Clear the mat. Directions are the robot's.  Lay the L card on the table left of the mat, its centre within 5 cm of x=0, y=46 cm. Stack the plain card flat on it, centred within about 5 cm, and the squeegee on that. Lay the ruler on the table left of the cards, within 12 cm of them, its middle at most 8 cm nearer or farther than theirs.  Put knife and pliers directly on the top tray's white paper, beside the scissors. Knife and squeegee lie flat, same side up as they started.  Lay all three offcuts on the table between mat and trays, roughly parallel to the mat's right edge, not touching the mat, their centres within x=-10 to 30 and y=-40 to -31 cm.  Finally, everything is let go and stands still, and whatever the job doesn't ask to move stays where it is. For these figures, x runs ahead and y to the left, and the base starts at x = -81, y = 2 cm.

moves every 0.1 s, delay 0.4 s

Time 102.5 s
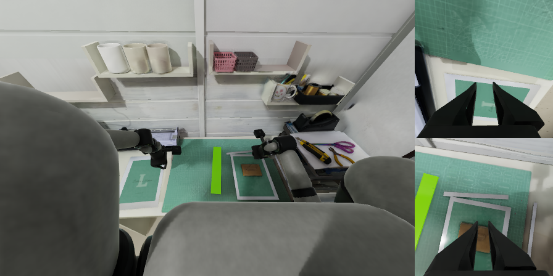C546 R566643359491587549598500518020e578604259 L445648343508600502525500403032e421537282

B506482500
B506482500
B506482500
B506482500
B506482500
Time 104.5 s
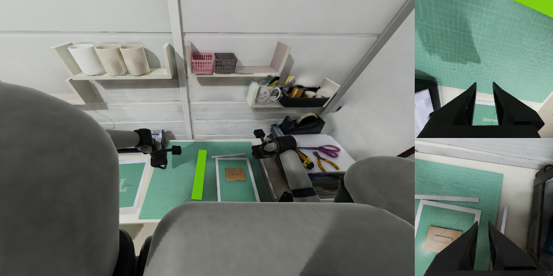C546 R568644359491587549598500519020e582605259 L448649340508600503526500404032e424538279

L509499512501493498505
L518499524503486496505
L516499521503490497500
L517501517503490498508
L517501523503484497507
L513500519503489497500
L518500518503490497508
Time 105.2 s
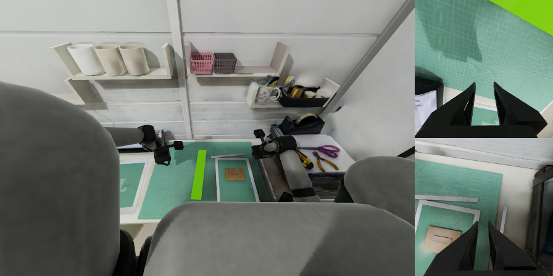C546 R568644359491587549598500519020e582605259 L452648347510599507536502407036e426541281

L519502521503485497508
L513501517502489498505
L519501512502490497507
L518501513503485497506
L521501511504482496508
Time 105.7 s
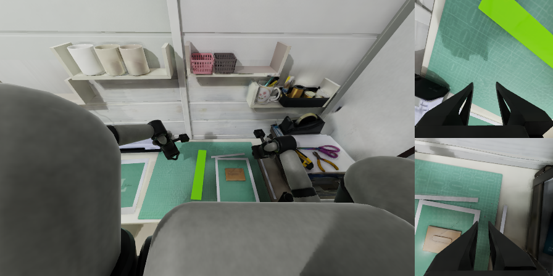C546 R568644359491587549598500519020e582605259 L459648357512598515556505417047e429547286

L527501504504483495505
L526503494503483496505
L526502489503483495500
L526501481504483495500e496537480
L524502475504483496500e538626434
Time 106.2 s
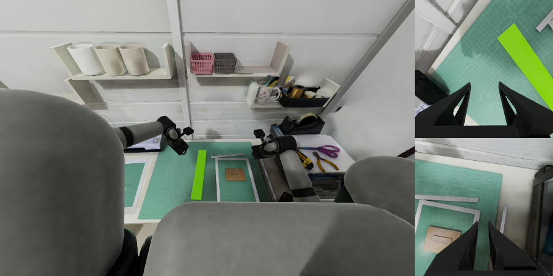C546 R568644359491587549598500519020e582605259 L468647365512596525576507435057e434556288

L524507465502483496500
L521514453501477494500e592621416
L513516454498480494500e575577434
L513513459498481494500e565545447
L515503474502485496500
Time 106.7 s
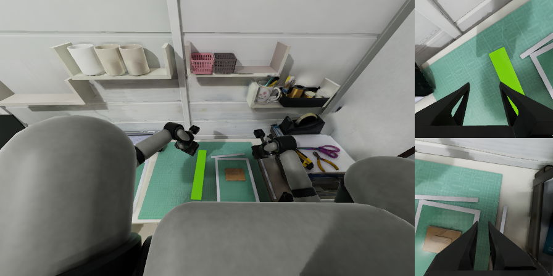C546 R568644359491587549598500519020e582605259 L481644363510592539590508457060e438578279

L519498481503489495500
L512506486501493497500
L506512491501495499500
L504511494501497500500
L504510494500498500500e514501490
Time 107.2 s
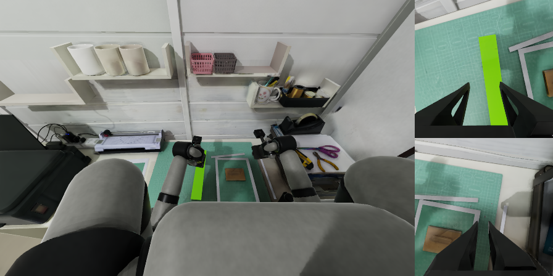C546 R568644359491587549598500519020e582605259 L489648347506590543599502483060e467610254

L503509496500498500500e516501491
L506507496
L506506497500499498500
L504506497
L504507496500498499500
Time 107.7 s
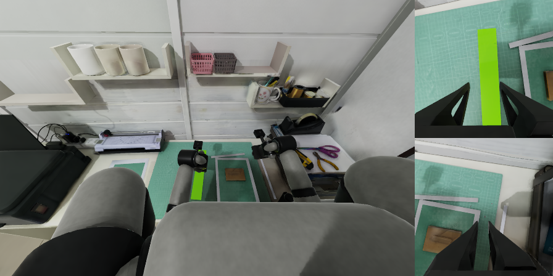C546 R568644359491587549598500519020e582605259 L491652343502589545600502491060e475612247

L502505497e511500494
L502502498e509499496
L503500499
L503500499
L502500498
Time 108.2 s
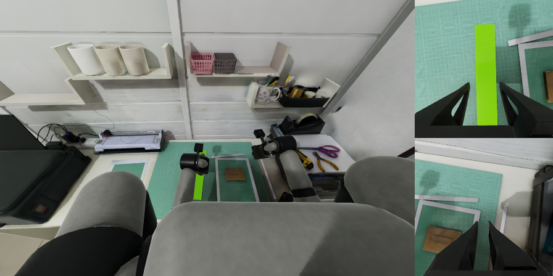C546 R568644359491587549598500519020e582605259 L492655342503589546600500493060e479613245

L502499499
L502500499
hold
hold
hold
L501505498
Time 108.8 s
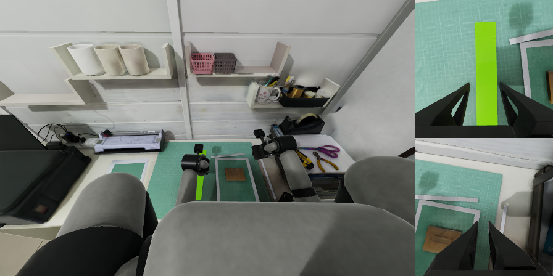C546 R568644359491587549598500519020e582605259 L492656342503589546600500494060e481613244

L503510497
L502512497
L501511497
L499508499e504499497
L498507499e504499498
L500506499
L500505501
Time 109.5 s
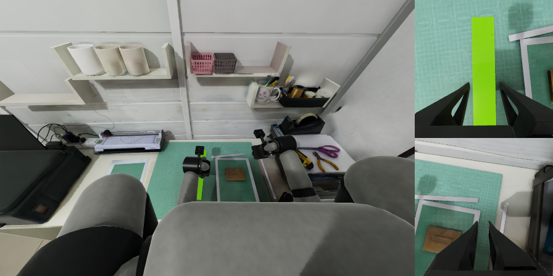C546 R568644359491587549598500519020e582605259 L494659341503589546600499494060e481613243

L500503501
L500502500
L499502500500501500495
L499502500500501500495
L499501500500500500490
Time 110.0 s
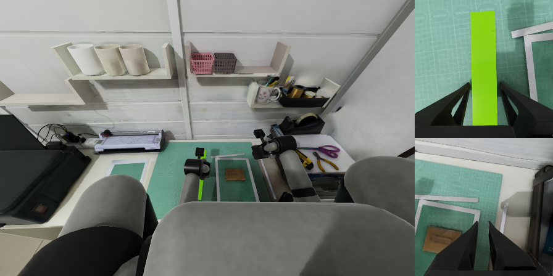C546 R568644359491587549598500519020e582605259 L493661341503589546600500493060e482613242

L499501500499500500490
L500501500500500500490
L500501499500500500490
L500501499499500500495
L500501499499500500495
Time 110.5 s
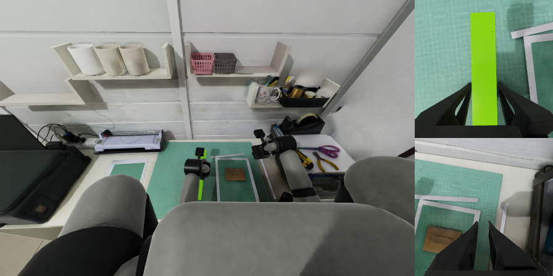C546 R568644359491587549598500519020e582605259 L494661341503589546600500493051e482613242

L500497499500500500495
L499493499500500500505
L500483499
L500474500
Re500500499 L501479503e499499504
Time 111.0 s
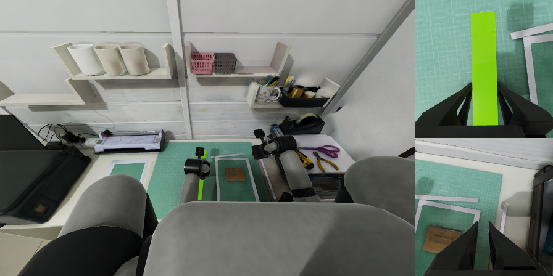C546 R568644359491587549598500519020e582605259 L494661342503589546600500493049e482613242

L499473504
L498462503
L498467506
L500483506
L499494503
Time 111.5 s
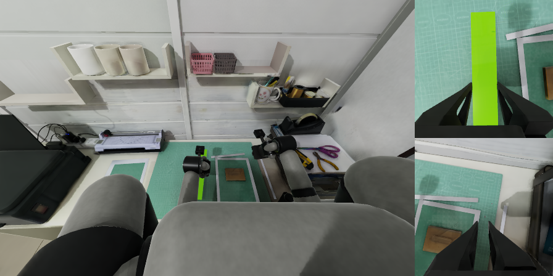C546 R568644359491587549598500519020e582605259 L494656339504590544600499493049e482613243

L499495502
L499495502
L499495502
L500496502
L500497501
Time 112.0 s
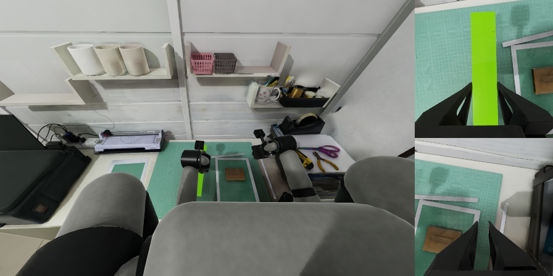C546 R568644359491587549598500519020e582605259 L494648341504589545600499493049e482612245

L500498500
hold
L500498501
L500498501
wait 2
L485499497
L471500493
L460503490499499501500
L477503493
L478502493
L471503491499499499500
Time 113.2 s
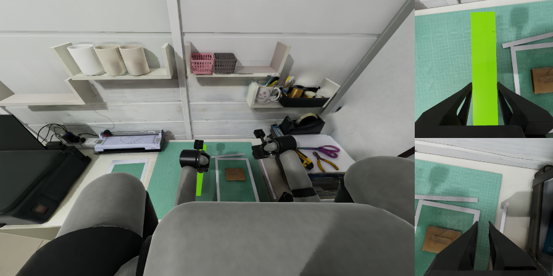C546 R568644359491587549598500519020e582605259 L491647340504589546600499493049e481612244

L459503489
L478503492
L478502492499500500500
L471502492
L459502490500498502500
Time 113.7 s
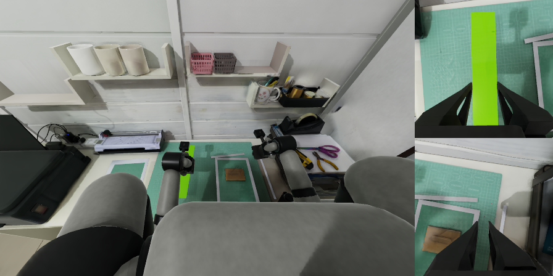C546 R568644359491587549598500519020e582605259 L475647337503589546600500495049e471612240

L477502493
L479502493
L472501493
L460501491500498501500
L478501494
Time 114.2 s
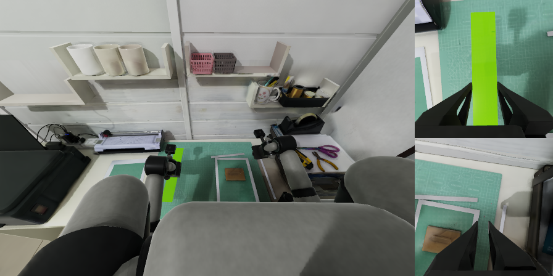C546 R568644359491587549598500519020e582605259 L460648333501589546600501497049e463611236

L478502493e482492493
L471502492e477490491
L456503489498498503500
L476504492
L477503494
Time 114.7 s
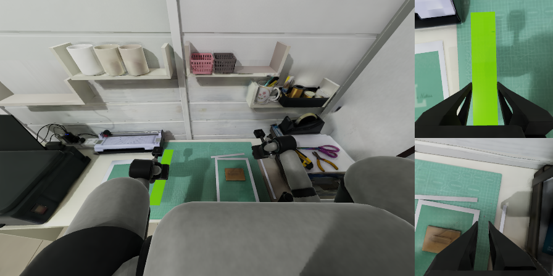C546 R568644359491587549598500519020e582605259 L449648331502588547600499498049e456609232

L469503494500499499500
L459504492
L477503494e484489494
L476502495e482488496
L466502496500499501500
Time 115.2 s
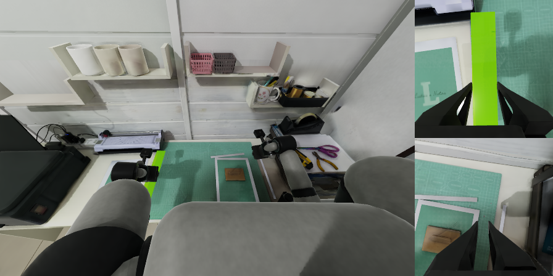C546 R568644359491587549598500519020e582605259 L434648328501589546600500499049e449606229

L457503494499497501500
L476502496
L475501497
L468501499e483487501
L457501497500498501500
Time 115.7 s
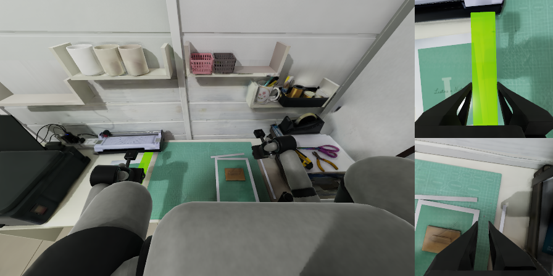C546 R568644359491587549598500519020e582605259 L419649325499589546600500502049e441601227

L474500498
L475500499
L467500500500499500500
L457500498
L473497502
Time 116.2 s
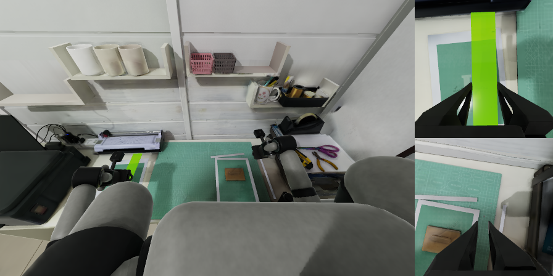C546 R568644359491587549598500519020e582605259 L404651324499589546600500504049e435597227

L472496501
L466498500500499500500
L457499499
L472496501
L473496502501499501500
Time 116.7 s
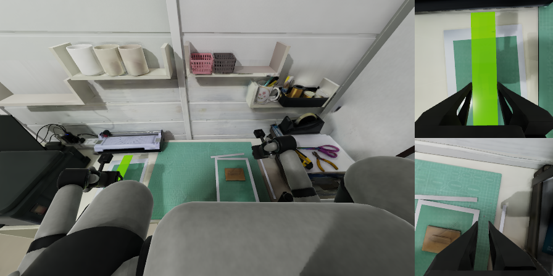C546 R568644359491587549598500519020e582605259 L392652323499589546600499504049e431593229

L468499501
L458499498500498501500
L473497501
L474496503
L471499502500500500500
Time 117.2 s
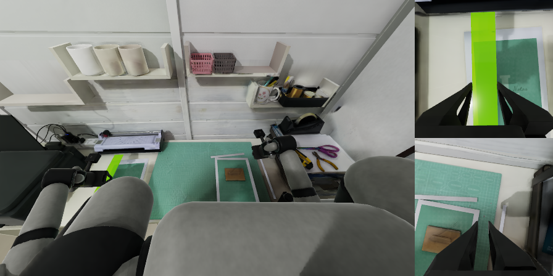C546 R568644359491587549598500519020e582605259 L377653323498589546600498507049e426589234

L465497498
L473494502
L484494502
L490501501
L494508500
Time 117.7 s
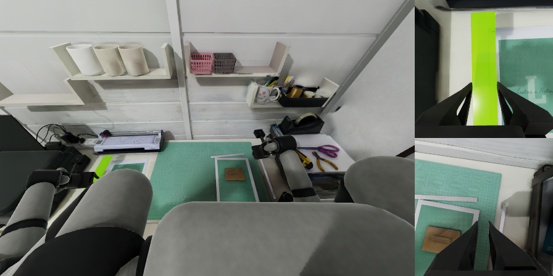C546 R568644359491587549598500519020e582605259 L362655322497589546600499509049e422585241

L494509498
L495506500500499500500
L496503501
L497503501
L497504500
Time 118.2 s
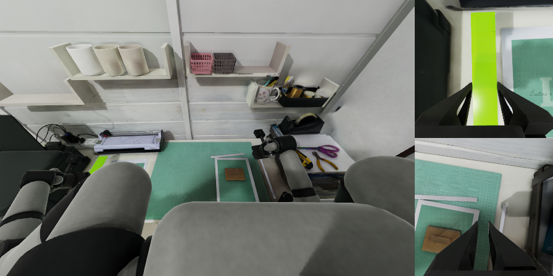C546 R568644359491587549598500519020e582605259 L356656323496589546600500508049e420582247

L498504499
L499503499
L498502499
L497502499
L498502499
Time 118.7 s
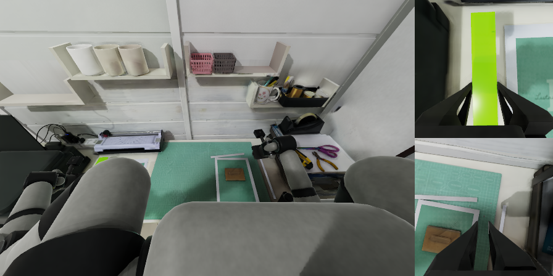C546 R568644359491587549598500519020e582605259 L355659323496589546600499509049e421582249

L498500499
L498499499
L497499499500500501518
L497499499500500501518
L498499498500500500512
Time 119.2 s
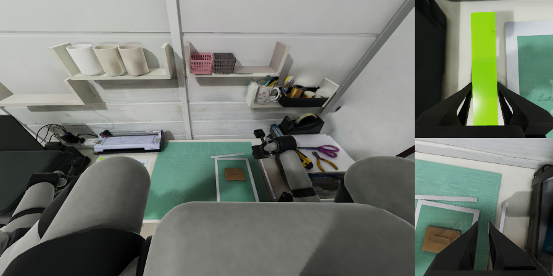C546 R568644359491587549598500519020e582605259 L355661323497589546600499509049e421582251

L499499499
hold
hold
hold
hold
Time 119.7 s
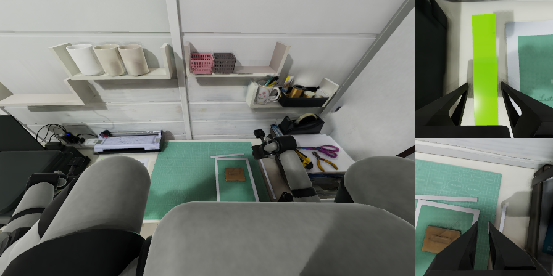C546 R568644359491587549598500519020e581605259 L355661323496589546600500509065e421582251

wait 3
R495491510496504500500 L500493499
R489482520491507499500 L500487500
R501476526493506499506 L509477500500501500500
R517479523496503500506 L517471499499503500500
R532489513496504498500 L518476497499504500500
R521495505497503498500 L526492495498505500500
R505497501 L536501495498507499500
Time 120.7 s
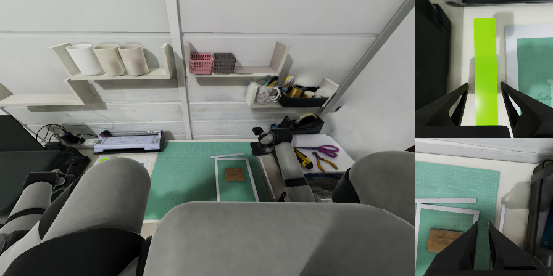C546 R566641362494591541599500514021e578604267 L355657323496589546600500509065e421582248

L542503497498508499500
L527503495498504500500
L528503497499504500496
L532500497499505500500
L540500498499507500500
